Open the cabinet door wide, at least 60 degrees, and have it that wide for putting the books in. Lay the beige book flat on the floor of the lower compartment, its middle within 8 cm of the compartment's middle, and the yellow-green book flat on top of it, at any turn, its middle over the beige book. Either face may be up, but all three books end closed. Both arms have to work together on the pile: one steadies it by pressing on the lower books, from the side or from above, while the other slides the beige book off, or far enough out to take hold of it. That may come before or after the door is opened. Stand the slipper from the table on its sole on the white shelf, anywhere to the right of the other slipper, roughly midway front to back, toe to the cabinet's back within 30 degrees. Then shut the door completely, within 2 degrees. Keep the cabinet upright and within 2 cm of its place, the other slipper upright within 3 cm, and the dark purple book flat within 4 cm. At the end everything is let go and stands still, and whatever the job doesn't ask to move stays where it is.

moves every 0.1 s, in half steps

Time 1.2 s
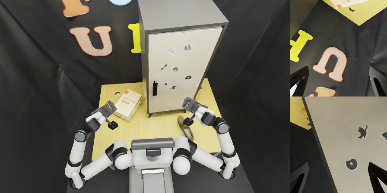C556 R561699376497564577412462528090e601730288 L435698368498563578418543463089e403729276

R520514501502498504460 L474514501506506496460
R538528502502494506460 L446526501512512493460
R552536501501494510460 L424534502515510487460
R534522500502498508460 L444516499513504489460
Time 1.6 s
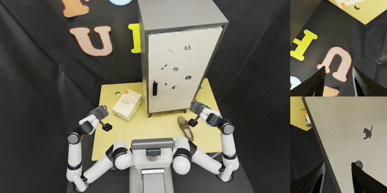C556 R568704376493563578412459525033e599734285 L427703369507558582417548473032e406735273

R532524500502498508460 L452524503511502491460e522544499
R536532502502496508475 L445534511513506491476e524548505
R548540503501496510496 L435542515515504487500
R530526500502498506500 L456518506513502491500
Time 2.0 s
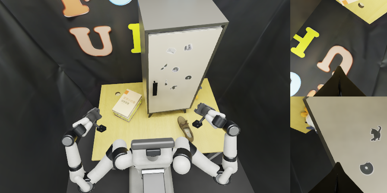C556 R575710377488562578414455522000e596738282 L418711372513552585418554480000e410743273

R528528501502498506500 L461526512507498488500
R532536504502498508500 L461538522507496486500
R542544506501500510500 L452556528505494484500
R528526501502500506500 L467532516507496488500
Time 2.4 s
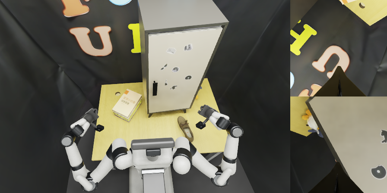C556 R582717378485561578416451522000e594742281 L412719376516549586423560480000e414749275

R524528503502500508500 L473532521503494488500
R528536507502500508500e483530511 L472542529501490484500
R534548510499502510500e481536513 L468560536497488480500
R524524505502502506500 L477534523501490486500
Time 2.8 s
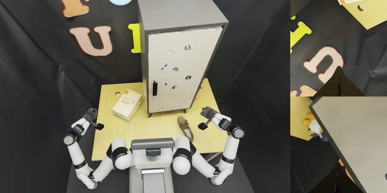C556 R587725380482561577418447522000e591747282 L408729382516549586429566476000e416753277

R522526505500504506500 L481534525499488486500
R524538509498504508500 L478544535497484482500
R530550510497504512500 L482560541493484480500
R518526505500502508500 L487532523497490486500
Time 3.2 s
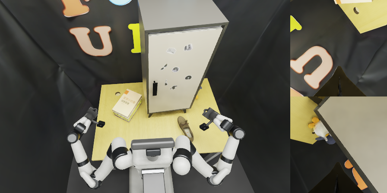C556 R592733381481562576421444526000e589750282 L405737387514550585438572468000e418755278

R516532507498504508500 L489530527495490486500
R522548509495506510500 L488544537491484481500
R524554509493506512500 L488554537489482481500
R524550507493508512500 L486548535489482483500
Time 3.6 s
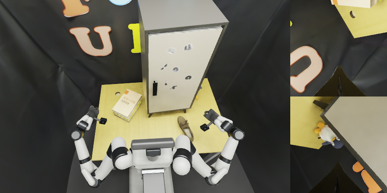C556 R597743383480565574426440532000e587753283 L404746394512554583451576458000e418757280

R520556509493508512500 L488550539487482479500
R518552507493508512500 L490544534489484481500
R520552505491508514500 L484540533487482483500
R520556505489508513500 L486544537485482481500
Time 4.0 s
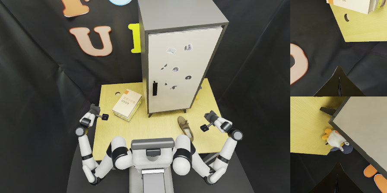C556 R600753384479568571432438539000e585755284 L403754401510559580463577448000e418758283

R518554505491508512500 L488542533485484483500
R516552503491508512500 L486538531485484483500
R516558501489510513500e500502496 L488540535485482481500
R516554501489510513500e502498494 L490538532485486483500
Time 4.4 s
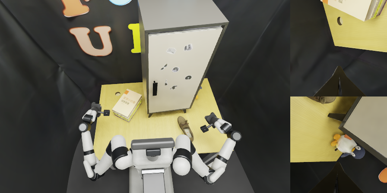C556 R604765385478571566440436548000e584756284 L402762408511566574480575437000e416758289

R514558495485508511500 L488536529485486483500
R514564495483508513500 L490540534483484481500e500502540
R512558493485508511500 L492536530485486483500
R513560491483510511500 L492534532485484483500
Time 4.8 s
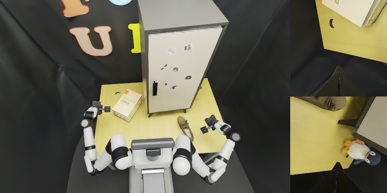C556 R607777384475576560448437558000e585756284 L402770413513573567493568427000e415758295

R513566491481510513500 L492540536483482481500
R513558489483508511500 L496536530485486483500
R511554487483510511500 L493532528485486481500
R507562486481510511500 L494538534481484479500
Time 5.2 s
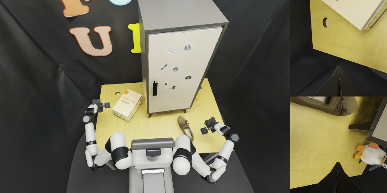C556 R609790382471580552458441569000e586756285 L401777420516579559511558419000e415757304

R503556486483508509500 L500534530485486483500
R505554486483508509500 L500532530487486483500
R503562486481510511500 L500540534483484479500
R501558486483508511500 L502540530483488483500
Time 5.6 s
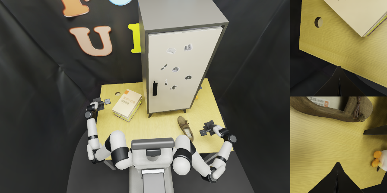C556 R609803379468584543467447578000e587756286 L401785425521583551525546415000e416755313

R497554490485506509500 L508540532485488483500
R492558494485508509500 L510546539485486481500
R490556495485508509500 L512550535485486481500
R492540500492506506500 L517542527489490487500
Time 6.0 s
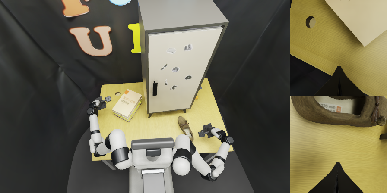C556 R608814376465587536473454585000e586757288 L403794431526586544536534413000e418753322

R492528504496504504500 L515534525492494492500
R490522505498504504500 L515532521494496494500
R492518506 L513528517496496494500
R492514506500502504500 L511520515
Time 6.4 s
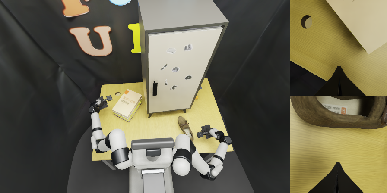C556 R606819376464587533475457587000e586758289 L404799434528586542540529413000e420751327

R494512504 L511518513498498496500
R494508506500502502500 L511518511
R494506506 L512516509498498498500
R494508506500502502500 L512516509498498498500
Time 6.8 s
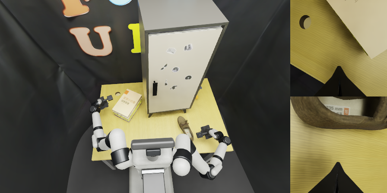C556 R606822376464588532476458587000e585758290 L405801436529586541542527413000e421751329

R494508506 L509516511
R496506508 L508516508498498498500
R496502506 L508510504
R496500506 L508506504
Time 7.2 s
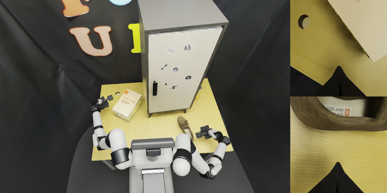C556 R605823376464588532476458588000e585759290 L405803437530586541543526414000e422750330

R498496506 L506504502
R498496506 L506504502
R498496506 L506506502
R498498506 L506506502
R498498506 L504506502
R498498504 L502504500
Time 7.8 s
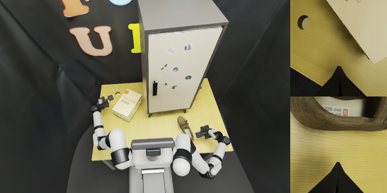C556 R605823376464587533477457587000e585759290 L406803437530586541543526414000e422750331

hold
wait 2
R484526503
R468550508
R470542506
